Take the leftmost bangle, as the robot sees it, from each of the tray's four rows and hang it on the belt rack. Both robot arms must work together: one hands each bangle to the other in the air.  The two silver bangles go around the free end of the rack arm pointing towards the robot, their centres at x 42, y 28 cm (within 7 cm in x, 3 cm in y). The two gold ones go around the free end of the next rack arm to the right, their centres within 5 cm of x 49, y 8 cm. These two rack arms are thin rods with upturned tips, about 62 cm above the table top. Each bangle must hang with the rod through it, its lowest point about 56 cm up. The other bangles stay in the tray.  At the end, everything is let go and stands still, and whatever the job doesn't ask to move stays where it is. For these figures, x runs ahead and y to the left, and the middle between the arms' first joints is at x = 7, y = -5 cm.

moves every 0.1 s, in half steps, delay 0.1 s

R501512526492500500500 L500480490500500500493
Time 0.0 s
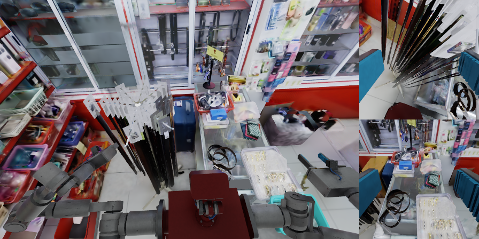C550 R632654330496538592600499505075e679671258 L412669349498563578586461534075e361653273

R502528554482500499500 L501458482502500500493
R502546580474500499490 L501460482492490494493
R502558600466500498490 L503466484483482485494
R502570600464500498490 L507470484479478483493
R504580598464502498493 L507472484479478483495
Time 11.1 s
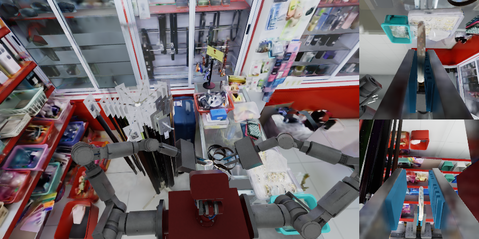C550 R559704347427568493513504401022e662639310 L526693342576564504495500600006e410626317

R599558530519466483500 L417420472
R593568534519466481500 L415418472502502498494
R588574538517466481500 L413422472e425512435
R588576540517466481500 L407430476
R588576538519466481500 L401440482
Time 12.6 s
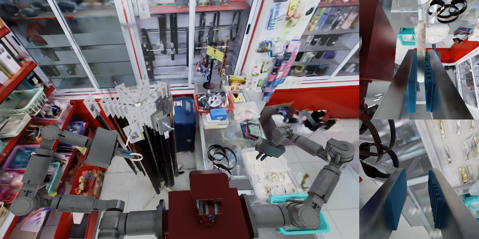C550 R632762378484599494594514470022e663660327 L441661336577564502498499600006e364647284

R539610518519466483500 L423524525
R526616509519464483500 L443518519
R512616503513472487500 L471508511
R502612498508482490500e472550537 L496502502
R500588498504490494500
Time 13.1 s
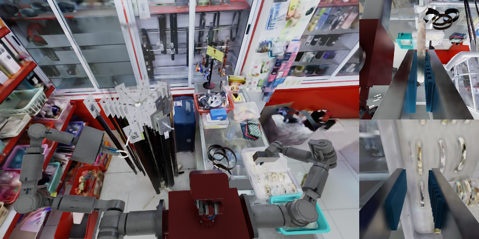C550 R641789381498600506600502499022e661670332 L425665341576564503497499600006e363651286

R498564500
R498534498
R498508498
hold
hold
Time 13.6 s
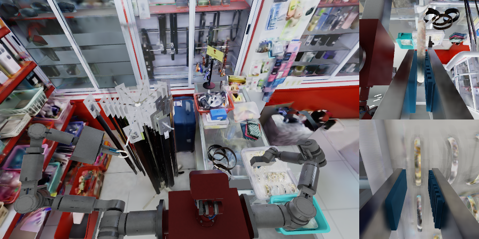C550 R641804381500600508600499503022e657678337 L425665341576564503497499600006e363651287

R500508508 L501496524
R499516518500498500500 L504492546
R499518514 L505496556
R500520504 L503502558
R500518500 L503504560
R498516500 L503504560
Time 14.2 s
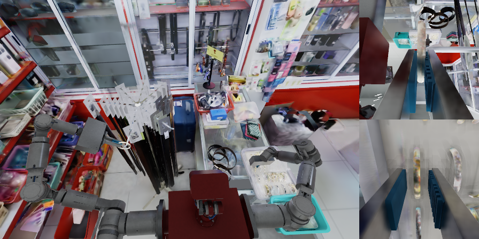C550 R641808384500600508600499504022e655682339 L426664354577564503497499600006e369644295

R500508500 L503510556
L506518554
L507528530
L506536508
L502528502
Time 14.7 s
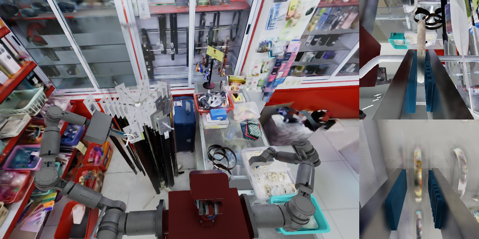C550 R641809384500600508600499504022e655683339 L428669366577564502497499600006e375642305

L502520502
R498500500500500500478 L502510500500502500514
R500500500500500500478 L500502500500502500510
R500500500500500500495
R500500500500500500495
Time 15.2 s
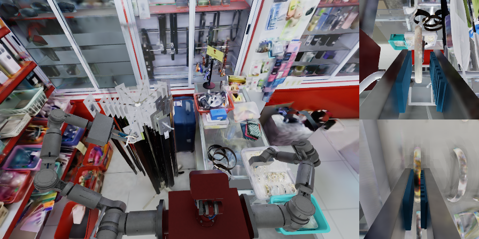C550 R641809384500600508600499504006e655683339 L428673367577564502498499600017e373644304

R500500500500500500495
hold
hold
hold
hold
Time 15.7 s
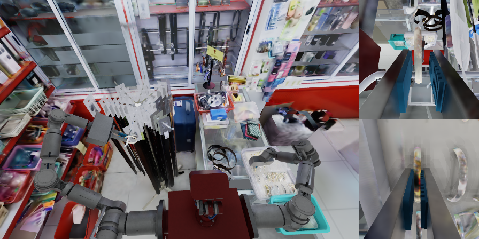C550 R641809384500600508600499504006e655683339 L428673367577564502498499600017e373644304

hold
hold
hold
hold
R502486500 L488490499
R504472500 L474478499
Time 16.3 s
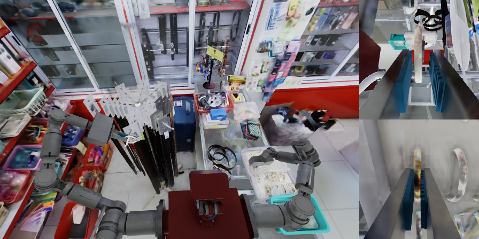C550 R641809384500600508600499504006e655682339 L427672366577564502498499600017e374643304

R504456502 L464464492
R502444502 L461454486
R500416502498506504495 L484438451
R500394502494512506495 L508426416
R488388495487524511495 L538434410502500500511
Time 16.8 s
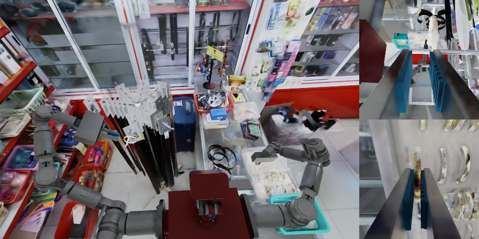C550 R641792384499600507600501501006e658672335 L421660359576565501498501600017e375640303

R472386491483534517495 L562448411502500500511
R451394482481538519495 L585474428
R435402475481536519495 L607498445
R419416470481536517495 L614508451
R411426466481536517495 L612510455
